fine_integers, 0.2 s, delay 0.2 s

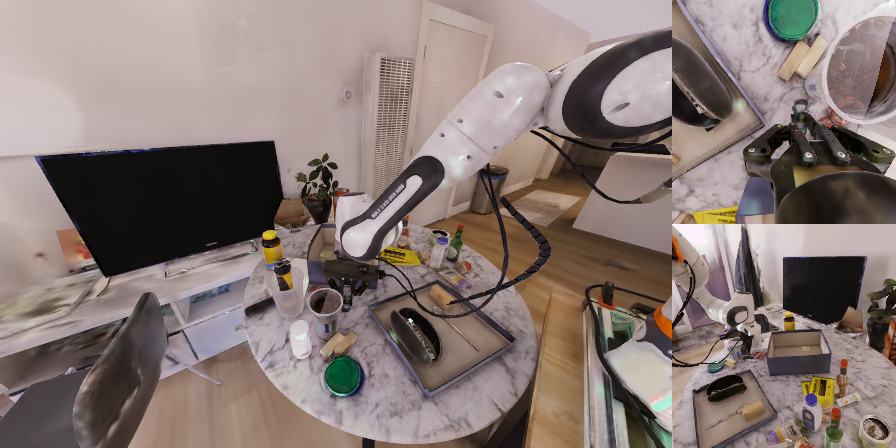R 597 250 64, -6 12 -99, 81 59 2, 25. Camera 260 602 582, 65 -61 -45, -69 -72 -2
59682,25011,6365,-13734,-26998,-1255,2538

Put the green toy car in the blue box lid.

47820,16430,13481,-10798,-28189,-670,1
